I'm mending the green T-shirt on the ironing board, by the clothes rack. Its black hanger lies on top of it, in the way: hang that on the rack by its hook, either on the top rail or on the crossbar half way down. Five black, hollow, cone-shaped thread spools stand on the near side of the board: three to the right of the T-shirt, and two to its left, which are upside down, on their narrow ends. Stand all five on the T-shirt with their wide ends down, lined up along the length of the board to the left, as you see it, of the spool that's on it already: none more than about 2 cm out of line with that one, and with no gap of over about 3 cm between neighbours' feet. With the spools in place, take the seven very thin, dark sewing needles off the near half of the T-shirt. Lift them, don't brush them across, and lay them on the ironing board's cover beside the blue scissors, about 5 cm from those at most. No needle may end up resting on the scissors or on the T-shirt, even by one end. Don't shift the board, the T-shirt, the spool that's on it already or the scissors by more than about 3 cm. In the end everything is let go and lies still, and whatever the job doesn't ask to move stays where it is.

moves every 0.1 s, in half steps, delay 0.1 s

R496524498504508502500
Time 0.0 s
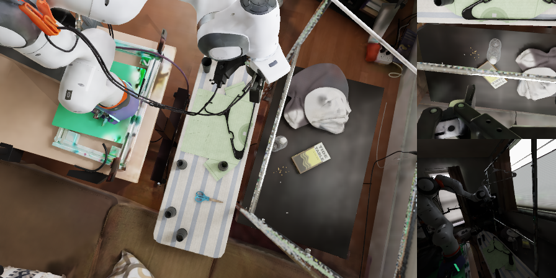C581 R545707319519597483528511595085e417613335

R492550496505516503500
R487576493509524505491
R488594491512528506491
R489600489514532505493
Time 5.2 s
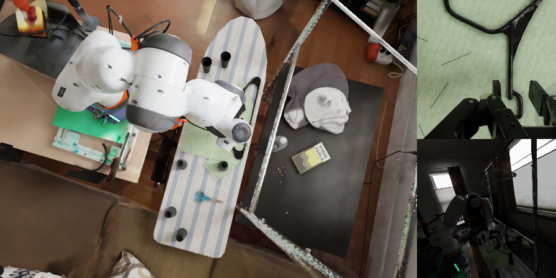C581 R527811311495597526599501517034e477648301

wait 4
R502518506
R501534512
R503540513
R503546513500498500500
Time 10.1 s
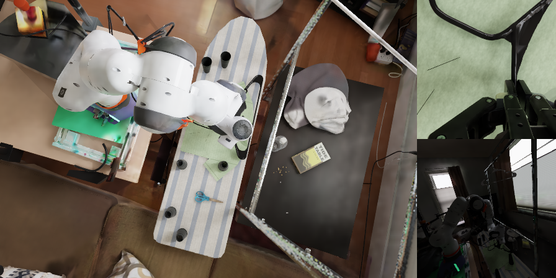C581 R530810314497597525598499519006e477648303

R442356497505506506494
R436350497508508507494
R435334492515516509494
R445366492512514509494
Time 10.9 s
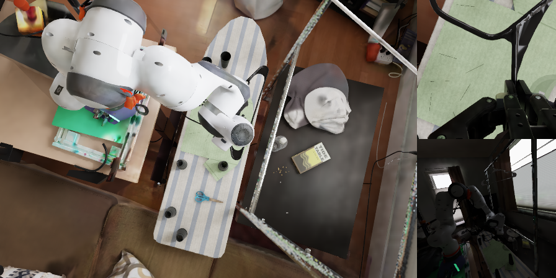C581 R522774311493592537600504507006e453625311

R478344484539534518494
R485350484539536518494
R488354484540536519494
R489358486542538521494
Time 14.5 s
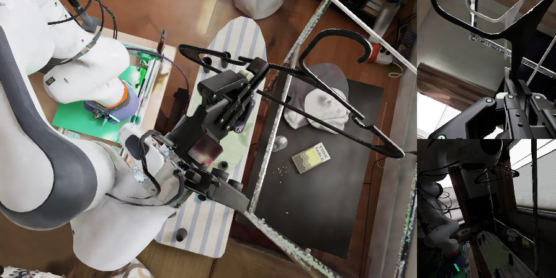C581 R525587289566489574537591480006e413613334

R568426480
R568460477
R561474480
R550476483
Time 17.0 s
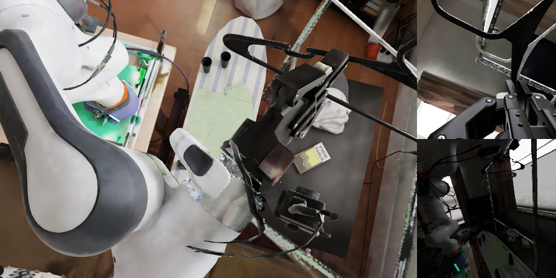C581 R543577284565490575535592482006e423614321

hold
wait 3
R508522501
R518544501
R517564499
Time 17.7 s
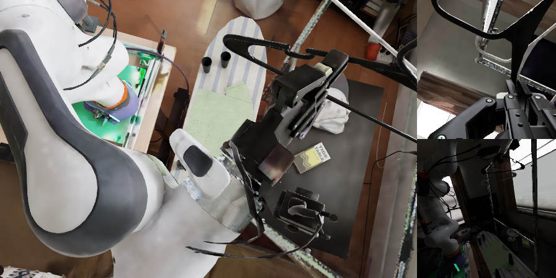C581 R543577284565490575535592483006e423614321

R514580499
R506576501
R501566504
R495548509
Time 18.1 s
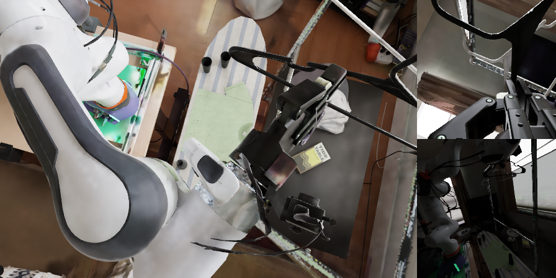C581 R546586282565488575535592484006e424614320

R493534513493502498494
R491524515493500498536
R491520515494500499536
R491520515494500499534
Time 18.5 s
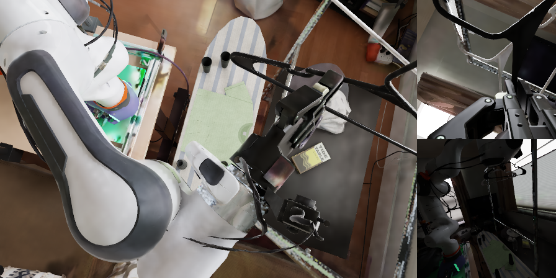C581 R546587282565488575536592484021e424614320

R491520515494500499525
R491520515494500499516
R493514513496500501507
R495508509
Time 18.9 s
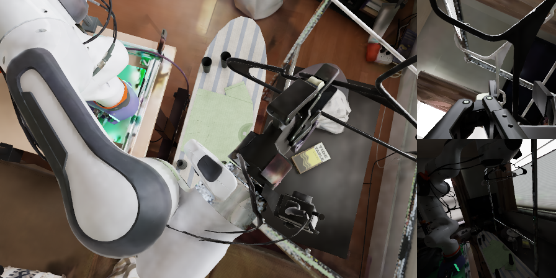C581 R545589283565489575536592482042e423614321

R497504502
hold
R501500494
R502500496
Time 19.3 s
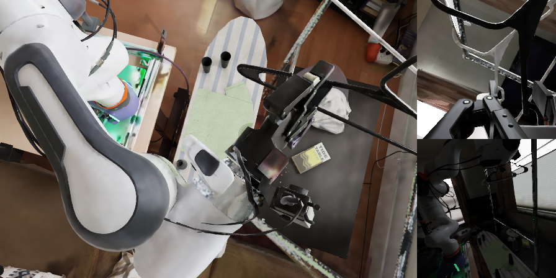C581 R545590284565490575535592482042e422614322

hold
hold
R488502481498500497500
R474504464495500497500
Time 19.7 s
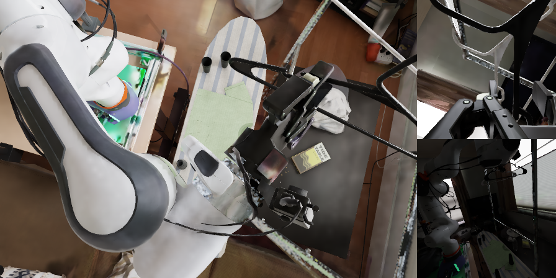C581 R545590284565490575536592481042e422614322

R452512451484498490500
R438518447475498487500
R439522459465496482500
R446524474460496478500
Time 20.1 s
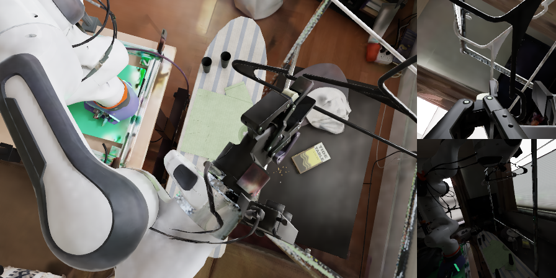C581 R536593278565493575541587472042e421614321

R455522487457496478500
R458522495454496477500
R456522499454496477500
R452520500453496476500
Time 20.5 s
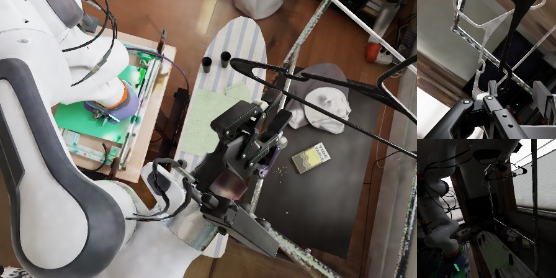C581 R530598277564502577551573455042e420614321

R452518500454498477500
R454516500458498479500
R462512500466498483500
R468512502473498485500
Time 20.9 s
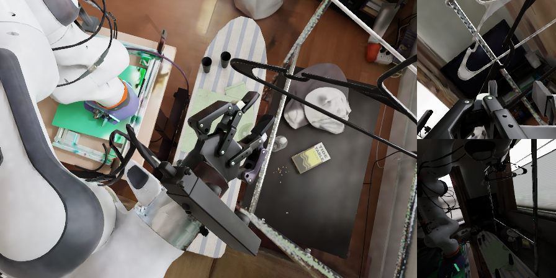C581 R523601277564512576559556442042e418613323

R473512501479498489500
R476512501481498489500
R477512500483500491500
R480510500487500493500
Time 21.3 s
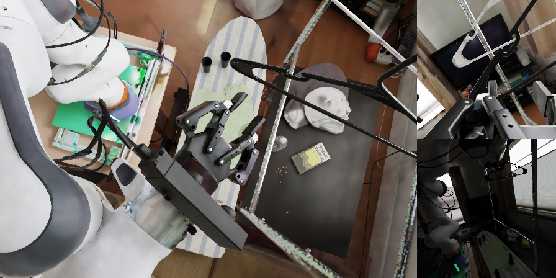C581 R520603277564516575563546437042e417613324

R480508503488500494500
R480508503487500493500
R482506504491500495500
R487504503
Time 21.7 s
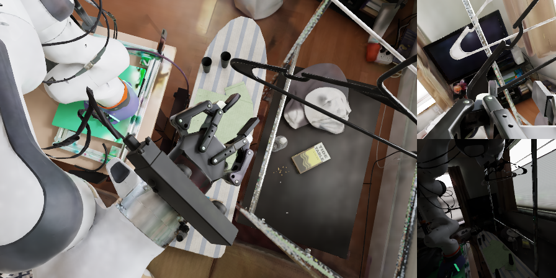C581 R518604277564519574564539434042e416613325

R491502502
R493502501
R493502501
R496500501
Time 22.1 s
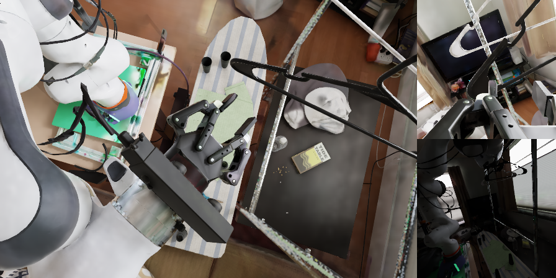C581 R518604277565519574564538434042e415613326

R497500502
hold
hold
hold
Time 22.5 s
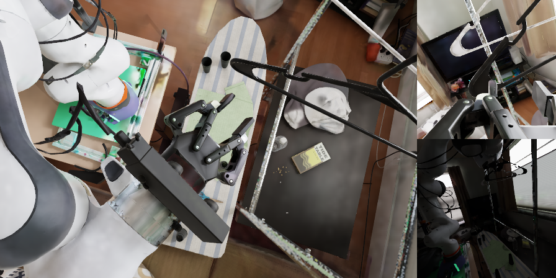C581 R517604277565519574564538434042e415613326

hold
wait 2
R494518499492496493500
R490536503486490488500
R481562505474484480500
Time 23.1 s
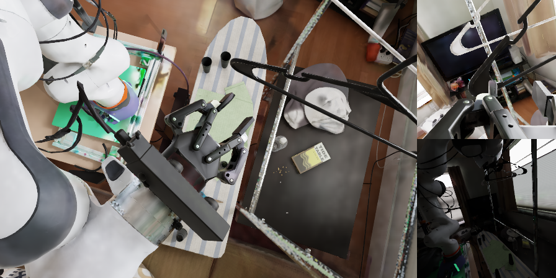C581 R517606277564520574566535434042e415613327

R477578506467480475500
R474588505462478471500
R471590505461476470500
R471590508463474468500
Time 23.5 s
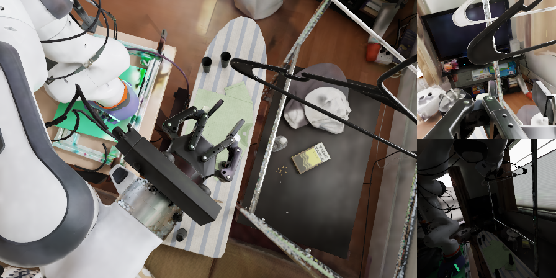C581 R513619278559526577576514437042e415613327

R471588512464474467500
R475588517464472467500
R479590522466470466500
R488562520476478476500
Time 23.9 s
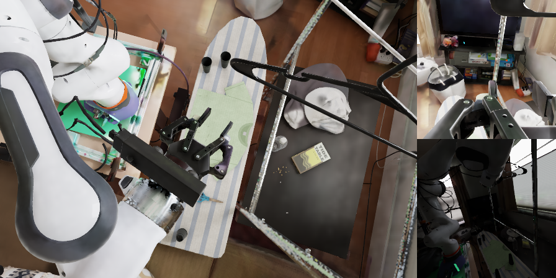C581 R509633279552532579585490448042e415613327

R493560526477476474500
R493566531475474474500
R497554525478478479500
R501560530480476478500
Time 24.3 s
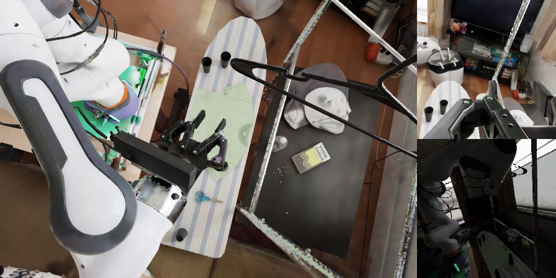C581 R507643283546535581588474461042e415613327

R503568533479472476500
R505558526481478479500
R509566531481476479500
R512572531479472476500
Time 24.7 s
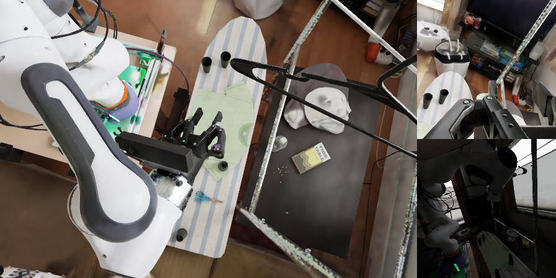C581 R505653288538538584589461477042e416613327

R513562526482476481500
R515568529481474479500
R516574530479472476500
R516564523482476481500
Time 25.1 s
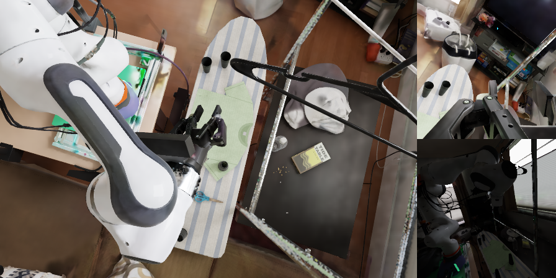C581 R505662293531541586587451492042e416613327

R515570526483474478500
R515576529481470476500
R514564522482474481500
R515570526481472479500
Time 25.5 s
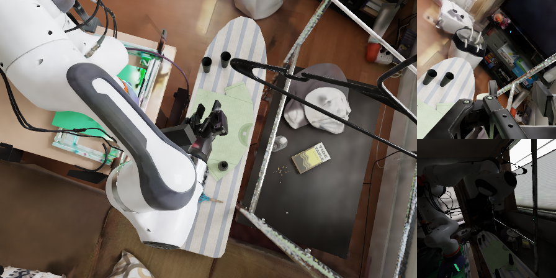C581 R506672298523544587581442508042e417613326

R516576530479470476500
R516564523481476479500
R515570529481472479500
R513576530480470475500
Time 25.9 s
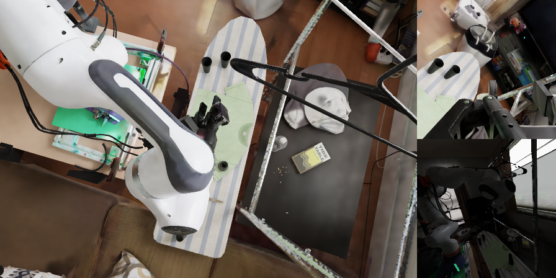C581 R506681303516549586573436523042e419613326

R513564523483474478500
R514572527483472478500
R513576530480470475500
R514566524483474478500
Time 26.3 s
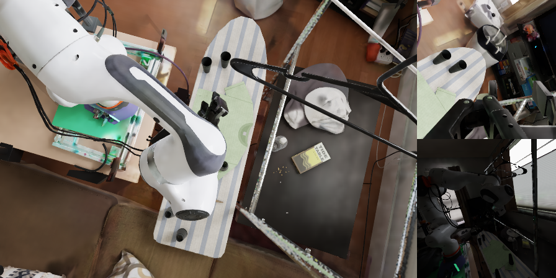C581 R506693309509555583559430540042e419613327

R513570530481472476500
R513576533482468474500
R513564526484474477500
R511570530483472475500
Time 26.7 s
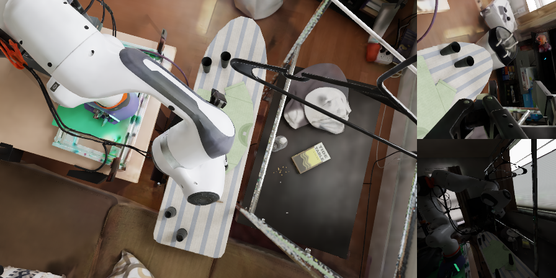C581 R506701313504559581546428551042e420613328

R512574531483470472500
R513562526484474477500
R510568533485472474500
R512574534485468471500
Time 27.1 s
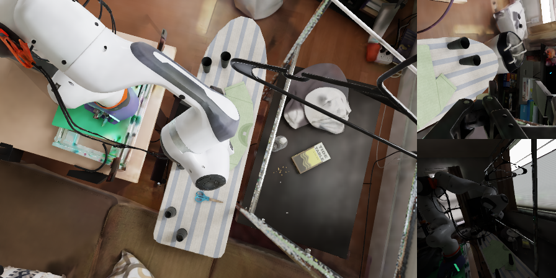C581 R506712319500564577528426562042e421613328

R511562527487474474500
R509566531487472474500
R510572535487470470500
R512560529489474473500
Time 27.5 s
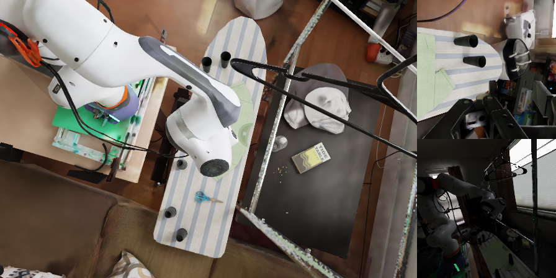C581 R506721323497568574511427567042e421613329

R513566536491472472505
R514570540492470468505
R517558532493476472500
R518562539494476469500
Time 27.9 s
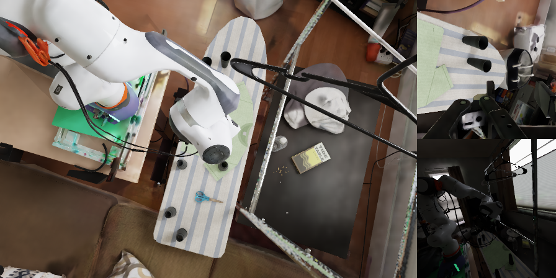C581 R504731328494571570492430571046e422613329

R519566544496472465500
R520554538497478470500
R517562545498476468504
R519568546498472466500
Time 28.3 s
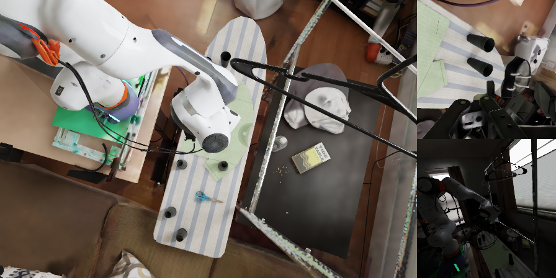C581 R503739334495573568473433570047e425614329

R520556538498478471500
R518562542499476470500
R519568546498472466500
R520556538498478471500
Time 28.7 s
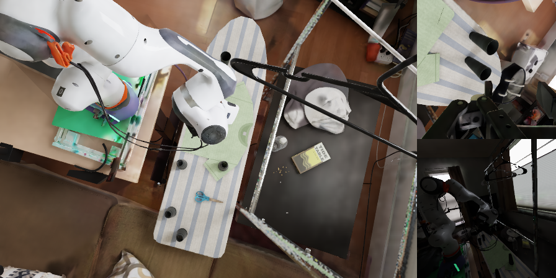C581 R503748340496574567454439564051e428614328

R516562543498476471505
R516568546498472466505
R517556538498478471500
R515564542499474470500
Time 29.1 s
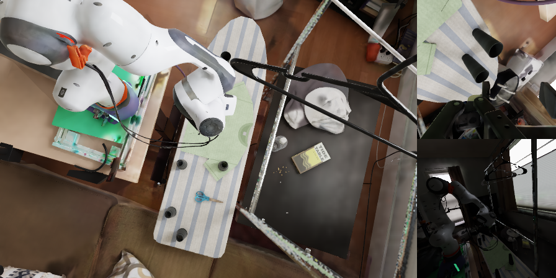C581 R502757346496575566437447557056e434615327

R515570544498472468500
R518558536498478471500
R515568542498474471500
R515574544497472467500
